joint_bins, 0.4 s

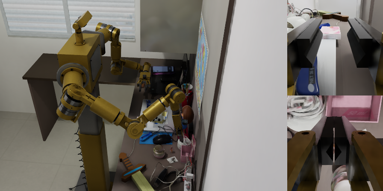R joints -31 67 66 -72 35 109 29, 580 -264 137, 21 9 -97, 1 -100 -9, 1. L joints -79 -75 67 -72 78 -101 -68, 296 256 123, 0 -100 -3, -100 0 -1, 29. Camera 485 -1560 1322, -8 82 -56, 100 10 0

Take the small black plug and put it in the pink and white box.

138 136 121 156 111 116 119 0 128 128 128 128 128 128 128 85
